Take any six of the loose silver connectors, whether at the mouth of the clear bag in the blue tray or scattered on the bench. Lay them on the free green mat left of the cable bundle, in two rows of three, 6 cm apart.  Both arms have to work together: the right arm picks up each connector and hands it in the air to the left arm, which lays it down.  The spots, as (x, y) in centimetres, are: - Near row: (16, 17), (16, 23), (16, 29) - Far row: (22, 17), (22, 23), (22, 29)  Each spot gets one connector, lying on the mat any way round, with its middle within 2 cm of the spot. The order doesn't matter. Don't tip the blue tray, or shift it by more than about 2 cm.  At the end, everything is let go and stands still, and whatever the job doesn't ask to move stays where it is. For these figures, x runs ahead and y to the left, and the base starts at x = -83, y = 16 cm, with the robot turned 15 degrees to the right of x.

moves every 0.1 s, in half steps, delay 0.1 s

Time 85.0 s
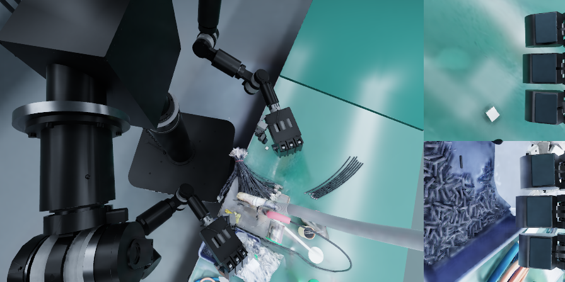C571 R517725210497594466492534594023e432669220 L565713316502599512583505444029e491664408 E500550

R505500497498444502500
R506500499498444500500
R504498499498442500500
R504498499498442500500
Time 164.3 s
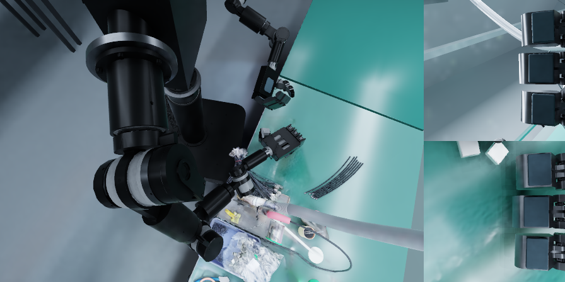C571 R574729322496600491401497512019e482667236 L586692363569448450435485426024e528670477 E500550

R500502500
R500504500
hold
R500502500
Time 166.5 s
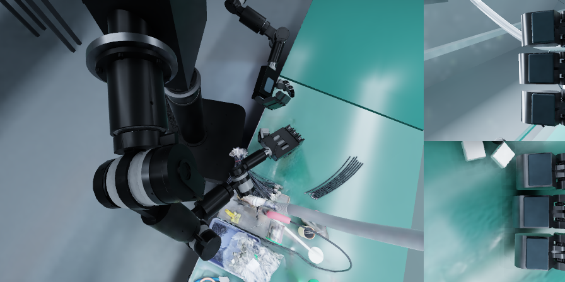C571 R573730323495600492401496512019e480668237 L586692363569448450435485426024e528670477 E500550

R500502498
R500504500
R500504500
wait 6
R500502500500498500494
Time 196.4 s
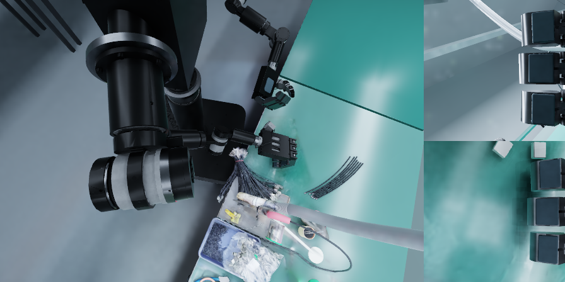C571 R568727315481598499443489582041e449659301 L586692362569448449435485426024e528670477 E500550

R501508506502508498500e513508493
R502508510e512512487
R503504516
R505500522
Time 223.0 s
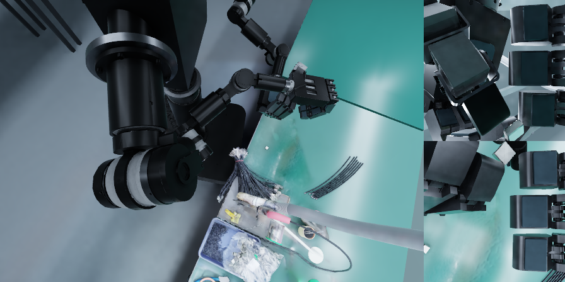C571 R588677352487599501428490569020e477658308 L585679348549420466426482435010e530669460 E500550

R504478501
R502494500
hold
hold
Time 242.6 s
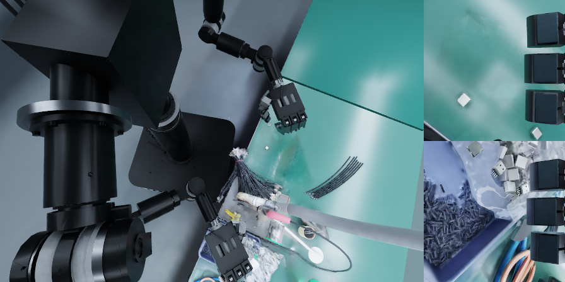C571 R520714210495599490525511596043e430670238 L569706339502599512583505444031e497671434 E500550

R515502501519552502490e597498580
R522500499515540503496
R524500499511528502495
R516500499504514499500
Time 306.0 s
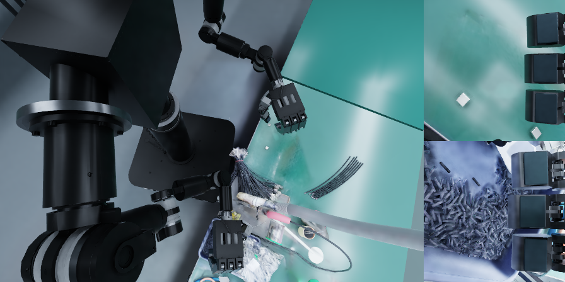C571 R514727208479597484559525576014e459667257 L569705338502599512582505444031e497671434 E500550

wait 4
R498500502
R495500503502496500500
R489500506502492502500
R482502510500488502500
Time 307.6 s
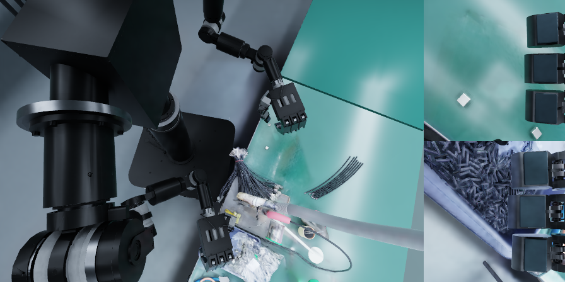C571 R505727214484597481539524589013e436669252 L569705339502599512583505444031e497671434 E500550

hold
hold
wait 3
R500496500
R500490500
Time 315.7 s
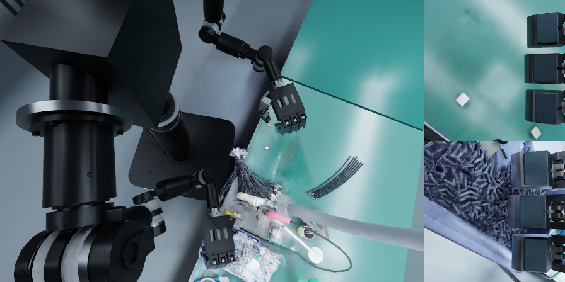C571 R508729213485598485550521584013e445669255 L569705338502599512582505444031e497671434 E500550

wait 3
R498500500500502502500
hold
R500498502
R500496500
R498496500
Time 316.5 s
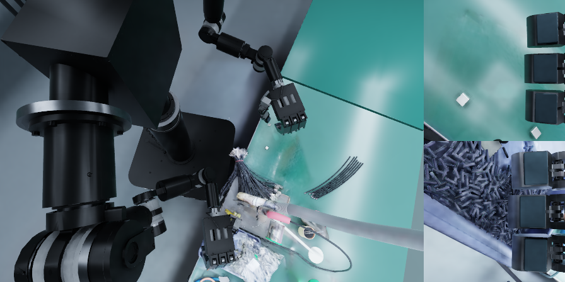C571 R508728213484598485550521584013e445669256 L569705338502599512582505444031e497671434 E500550

R498496500
hold
R500498500
hold
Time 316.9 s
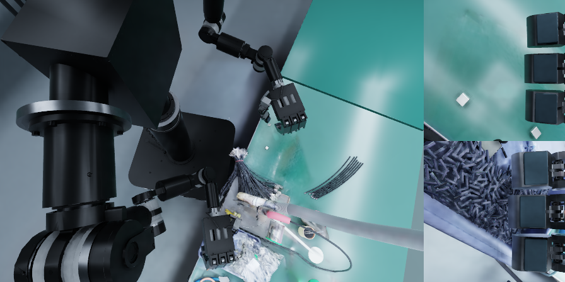C571 R508728213484598485550521584014e444669256 L569705338502599512582505444031e497671434 E500550

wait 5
R498498500
R498496500500498500500
R500496500
R498496500
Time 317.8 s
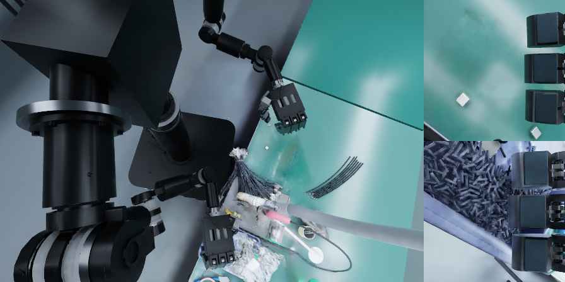C571 R507727213484598485550521584014e444669255 L569705338502599512582505444031e497671434 E500550

R498496502
hold
hold
hold
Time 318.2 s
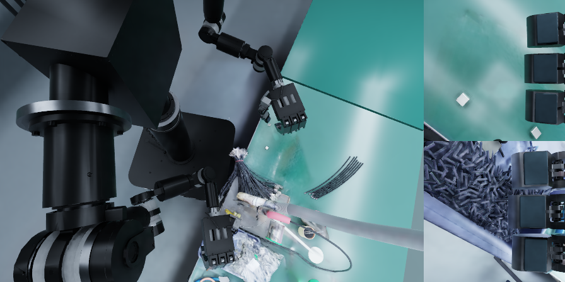C571 R507727214484597485550521584014e443669255 L569705338502599512582505444031e497671434 E500550

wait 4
R498498498
R498498498
R498498500
R498496500
R498496500
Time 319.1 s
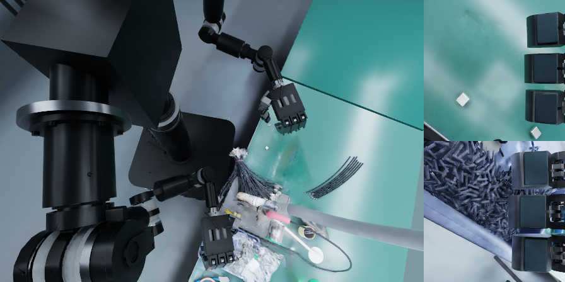C571 R507726214484598485550521584014e442669255 L569705338502599512582505444031e497671434 E500550

hold
R500498500
R500496500
hold
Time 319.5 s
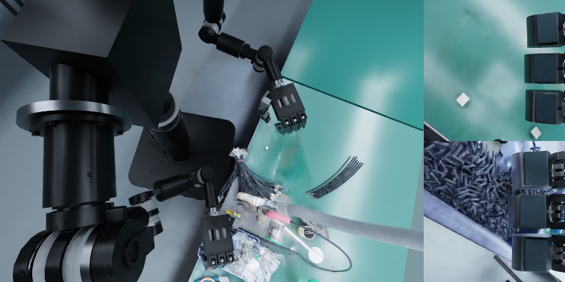C571 R507726214484598485550521584014e442669255 L569705338502599512582505444031e497671434 E500550

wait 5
R498500502
hold
R498500502
R497500503
R497500503
R497500503
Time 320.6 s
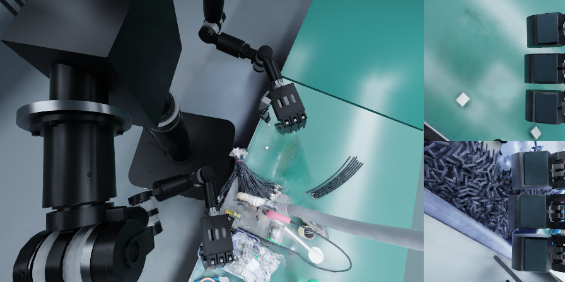C571 R506725214484598485550521584014e442669255 L569705338502599512582505444031e497671434 E500550

hold
R498500502
hold
hold
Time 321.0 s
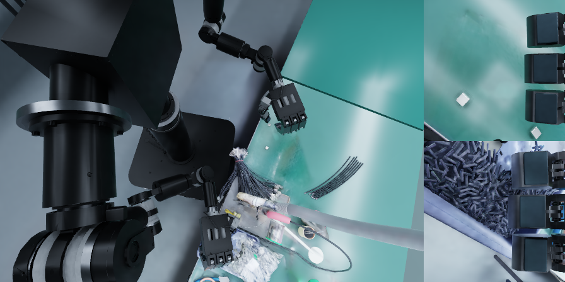C571 R506725214484598485550521584014e441669255 L569705338502599512582505444031e497671434 E500550

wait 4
R500502498
R500506498
R500506498
R502506500
R502506500
R502506498
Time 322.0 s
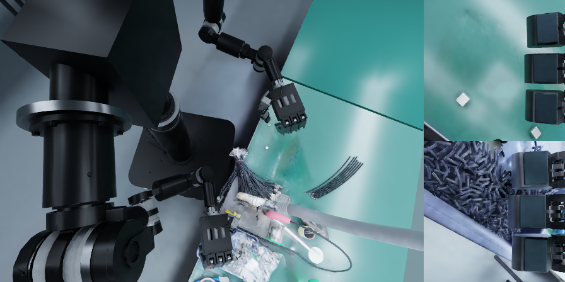C571 R506727214484598485550521584014e442669255 L569705338502599512582505444031e497671434 E500550

R502506500
R502506500
R502506498
R500504500
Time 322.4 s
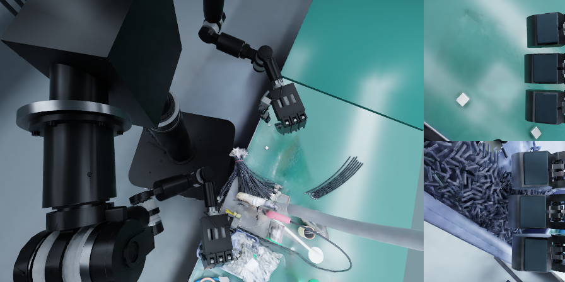C571 R506728214484598485550521584014e443669255 L569705338502599512582505444031e497671434 E500550

R500502500
R500502500
R502502500
R503502497
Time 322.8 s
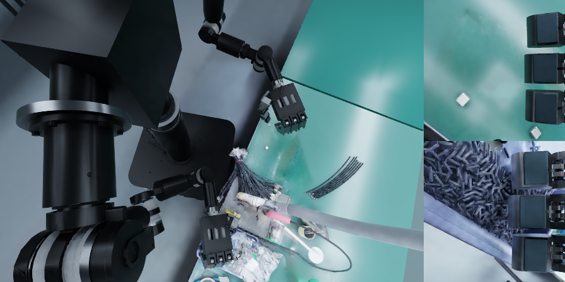C571 R506728214484597485550521584014e443669256 L569705338502599512582505444031e497671434 E500550

R503500497
R503500497
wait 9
R502492500
R504486499
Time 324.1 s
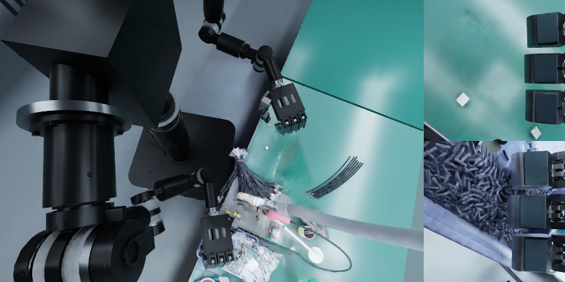C571 R506728214484597485550521584014e443669255 L569705338502599512582505444031e497671434 E500550

R508474498513506493508
R512464497524514489508
R512468497526514488507
R510476500526512488508
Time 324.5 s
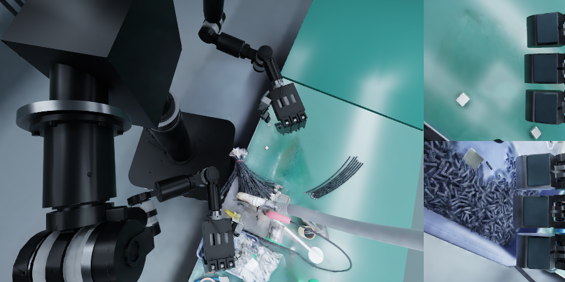C571 R509722213488599497556509583023e441669255 L569705338502599512582505444031e497671434 E500550

R504488499515506493500
hold
hold
hold
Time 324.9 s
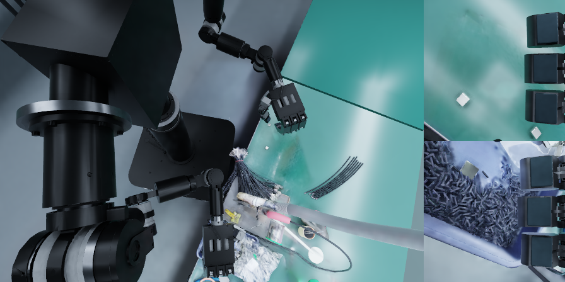C571 R509720213493600507559499581027e439669254 L569705338502599512582505444031e497671434 E500550

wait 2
R498506500491496504496
R496512499481490508500
R494518499473484510494
R493524497468480513493
R496522499481488508500
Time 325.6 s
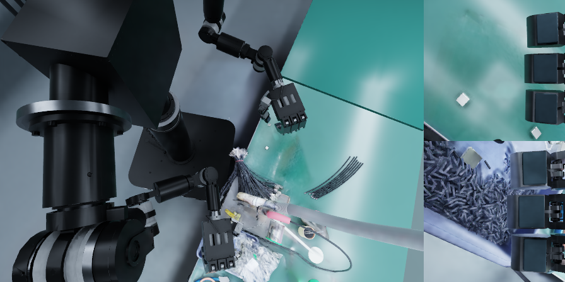C571 R508724213486598490551516585014e440669254 L569705338502599512582505444031e497671434 E500550

R500516500495496503500
R500510500
R500508500
R500504500
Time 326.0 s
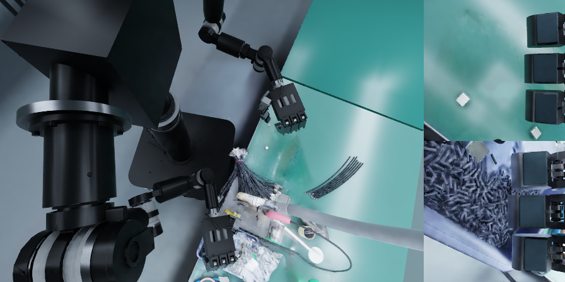C571 R508727213483597484547522585014e442669254 L569705338502599512582505444031e497671434 E500550

hold
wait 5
R498502500502500498500
hold
R500502500
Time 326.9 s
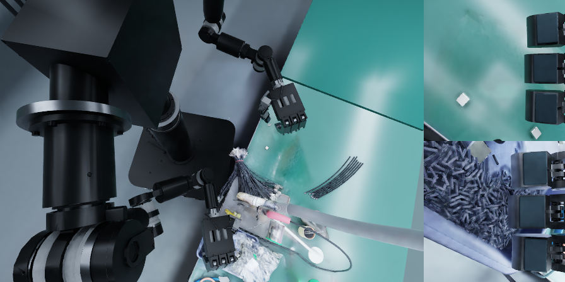C571 R508727213484597484547522585014e442669254 L569705338502599512582505444031e497671434 E500550

hold
hold
R500502500
R500504500
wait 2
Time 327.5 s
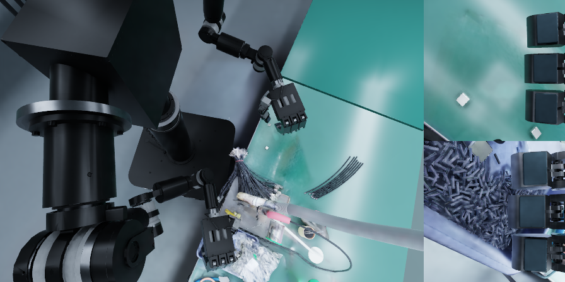C571 R508728213484598484547521585014e442669254 L569705338502599512582505444031e497671434 E500550

R500502500
hold
hold
R500502500
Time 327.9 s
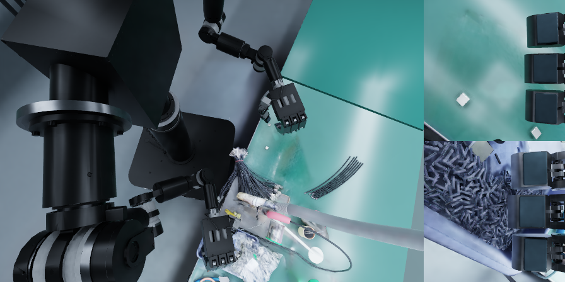C571 R507728213484598484547521585014e442669254 L569705338502599512582505444031e497671434 E500550

hold
R500502500
hold
R500502500
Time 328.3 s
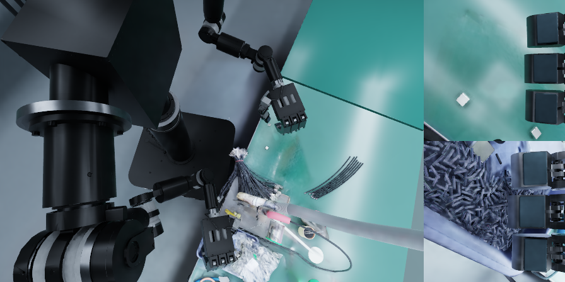C571 R508728213485598484547521585014e442669254 L569705338502599512582505444031e497671434 E500550

R500504500
R500500500
R500500500
hold
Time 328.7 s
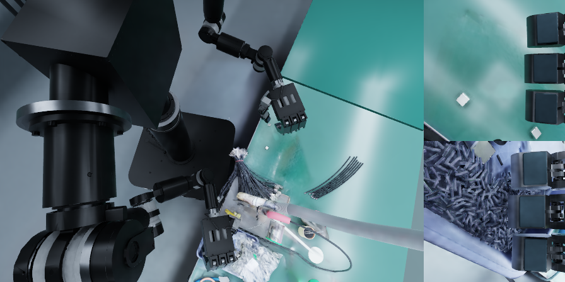C571 R508728213485598484547521585014e443669254 L569705338502599512582505444031e497671434 E500550

hold
R500498500
R500494500
R498494500
R498494500
R498498500
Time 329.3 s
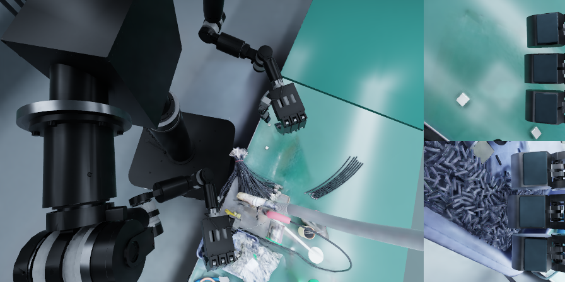C571 R508728213485598485548521585014e442669254 L569705338502599512582505444031e497671434 E500550

R498502500
R496502501
hold
R498500502
hold
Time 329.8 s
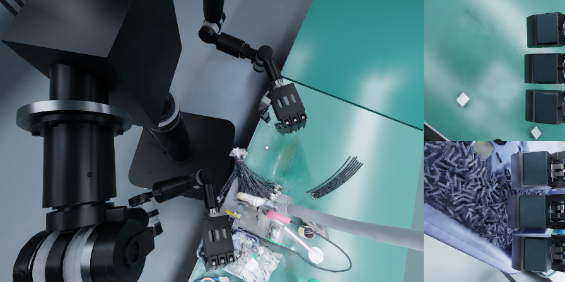C571 R507728213485598485548521585014e442669254 L569705338502599512582505444031e497671434 E500550

R498498500
R496498501
hold
hold
hold
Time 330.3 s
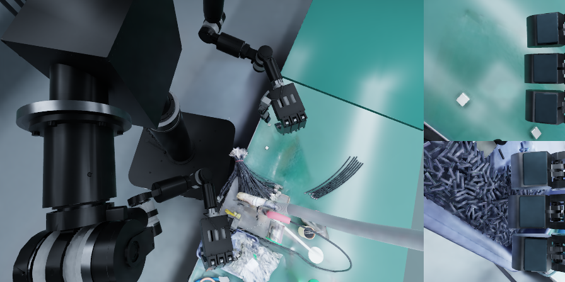C571 R506728213485598485548521585014e441669254 L569705338502599512582505444031e497671434 E500550

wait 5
R500500502500500502500
R500498502
hold
hold
hold
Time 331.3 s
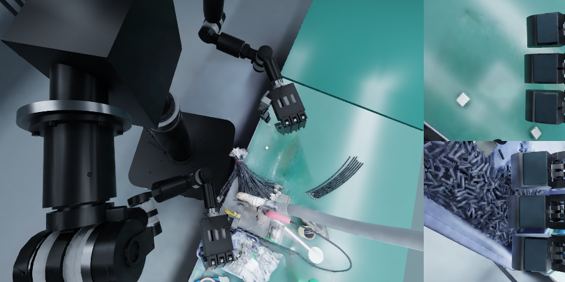C571 R506728213484598485547521585014e441669254 L569705338502599512582505444031e497671434 E500550

R498498500
hold
R498500500
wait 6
R500498500
R500496500498500500500
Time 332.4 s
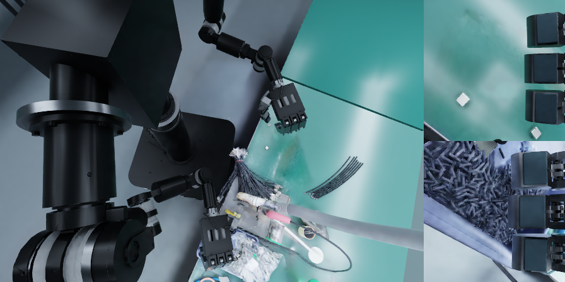C571 R506727213484598485547521586014e441669254 L569705338502599512582505444031e497671434 E500550

hold
R500496500
R498496500
hold
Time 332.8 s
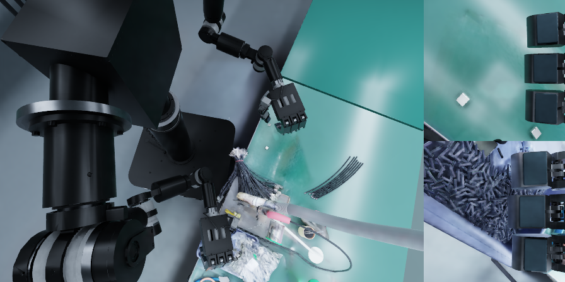C571 R506727214484597484547522585014e441669254 L569705338502599512582505444031e497671434 E500550

hold
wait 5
R500498500
hold
R500498500
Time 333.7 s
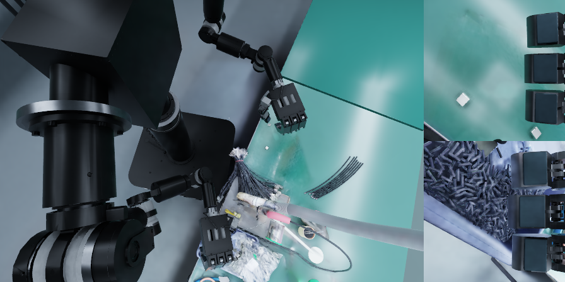C571 R506726214484597484547522585014e440669254 L569705338502599512582505444031e497671434 E500550

R500496500
hold
R500498502
hold
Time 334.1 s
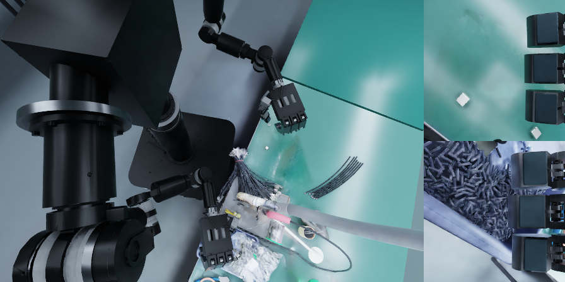C571 R506726214484597484547522585014e440669254 L569705338502599512582505444031e497671434 E500550

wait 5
R500502498502500500500
hold
R500504498
R500504500
R500504500
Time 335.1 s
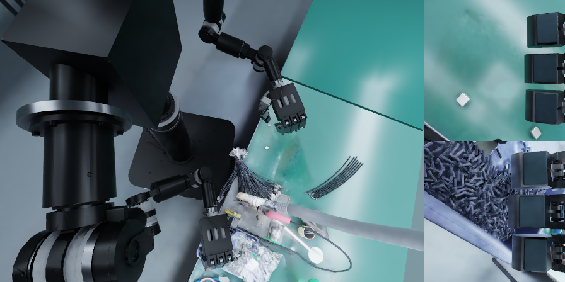C571 R506726214485598484547521586014e440669254 L569705338502599512582505444031e497671434 E500550

hold
R502502498
hold
hold
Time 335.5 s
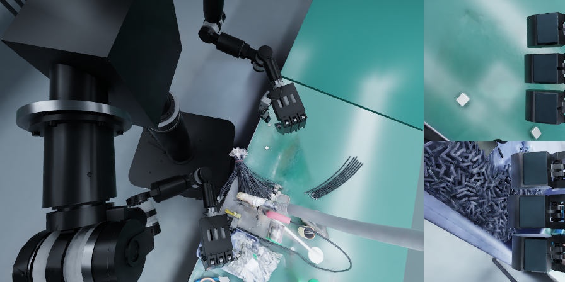C571 R506727214484598485547521586014e440669254 L569705338502599512582505444031e497671434 E500550

hold
hold
hold
hold
hold
hold
R500500502
R502498502
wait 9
R500498500
R500496498
R498496498
hold
R500498500
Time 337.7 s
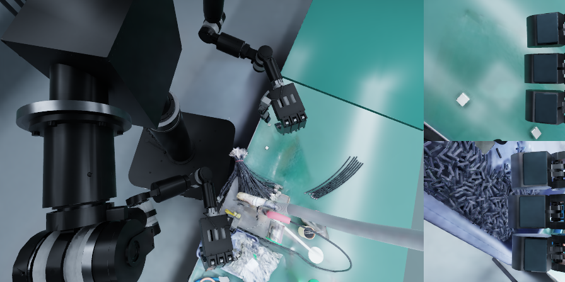C571 R506726214484598485547521586014e440669254 L569705338502599512582505444031e497671434 E500550

R500498500
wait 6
R504500499
R506500499498502498500
R506502499
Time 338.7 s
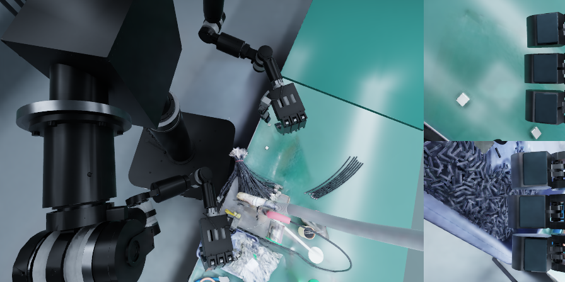C571 R506726213484597484548522585014e440669254 L569705338502599512582505444031e497671434 E500550

R507502496
R506504499
R502504500
R500504500
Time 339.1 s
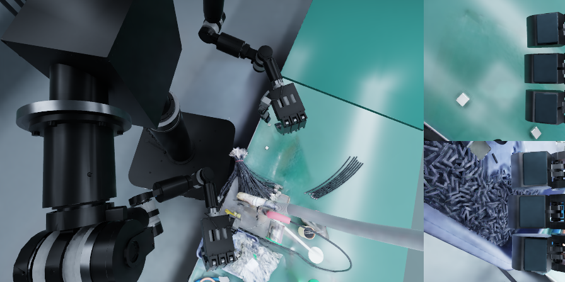C571 R507726213484597484548522585014e442669254 L569705338502599512582505444031e497671434 E500550

R500504500
hold
hold
R498500502
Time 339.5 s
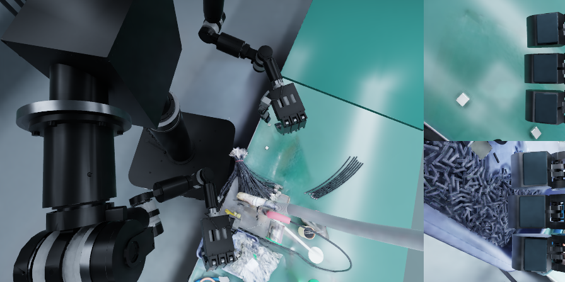C571 R507727213484597484548522585014e442669254 L569705338502599512582505444031e497671434 E500550

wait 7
R498502500502498502500
R498504498
R498502500
R498500500
R498500500
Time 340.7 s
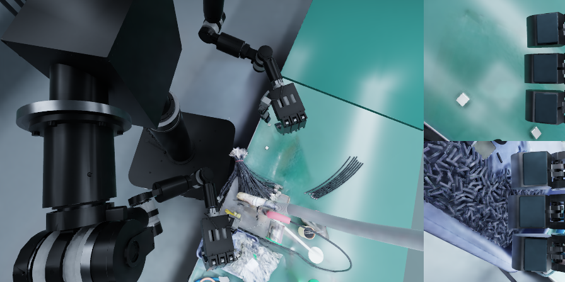C571 R507727213484598485547521585014e442669254 L569705338502599512582505444031e497671434 E500550

R496500501
hold
R496500501
hold
hold
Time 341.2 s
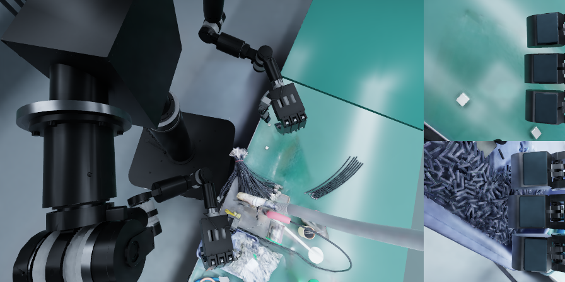C571 R506728213484598485547521585014e441669254 L569705338502599512582505444031e497671434 E500550

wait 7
R502500500
R502498502
R502496500
hold
R500498500
R498500502
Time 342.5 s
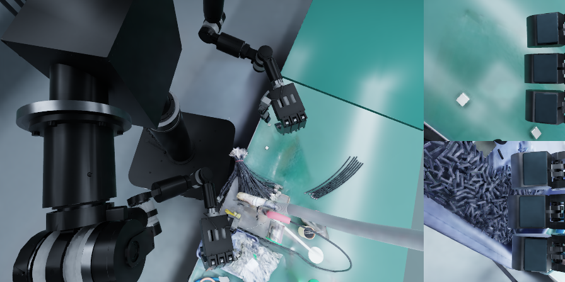C571 R506727213484598485547521585014e441669254 L569705338502599512582505444031e497671434 E500550

hold
R498500500
hold
hold
hold
